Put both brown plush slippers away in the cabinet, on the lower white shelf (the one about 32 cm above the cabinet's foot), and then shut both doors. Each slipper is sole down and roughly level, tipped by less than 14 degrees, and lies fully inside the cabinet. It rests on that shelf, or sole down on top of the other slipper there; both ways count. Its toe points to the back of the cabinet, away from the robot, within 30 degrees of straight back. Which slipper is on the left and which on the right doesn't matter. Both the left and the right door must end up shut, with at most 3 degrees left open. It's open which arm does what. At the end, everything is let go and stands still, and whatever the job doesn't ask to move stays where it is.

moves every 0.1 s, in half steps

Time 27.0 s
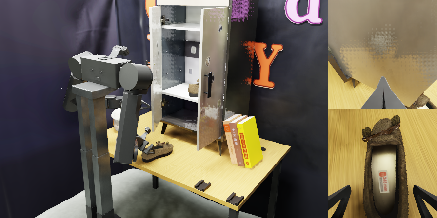C520 R477727677552570548567501426099e462683583 L477673724594526523524500403000e355654720

R525538508
R521530503
R514516498497502500460
R512506495499502498460e511500504
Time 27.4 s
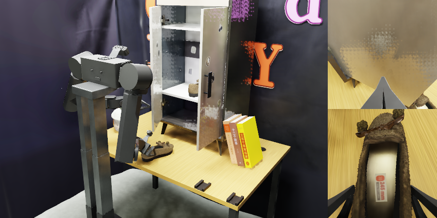C520 R479732679552571548567501426079e463683585 L477673724594526523524500403000e355654720

R510502497499502498460
R506502495499500498460
R506502495500500497460
R503502495499500498460
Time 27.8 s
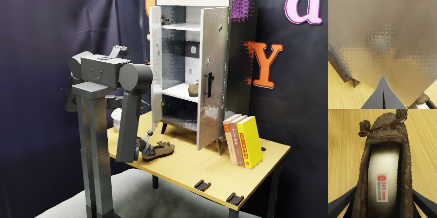C520 R480732679553571547566501425071e464683586 L477673724594526523524500403000e355654720

R502488480
R497470471
R493444454
R486424446
